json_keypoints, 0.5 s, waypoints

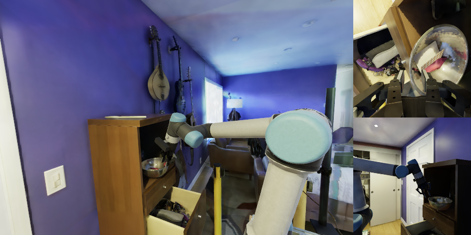R 516 -60 342, 40 -13 -91, 86 -29 42, 30. Camera 95 615 677, 44 -89 -10, -90 -44 -5
{"arm": {"points": [467.7, -43.5, 450.7, 494.4, -52.3, 331.4, 537.5, -67.0, 352.7]}}

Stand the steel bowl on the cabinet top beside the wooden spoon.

{"arm": {"points": [485.7, -46.9, 404.8, 512.0, -55.9, 285.4, 554.7, -71.4, 306.5]}}
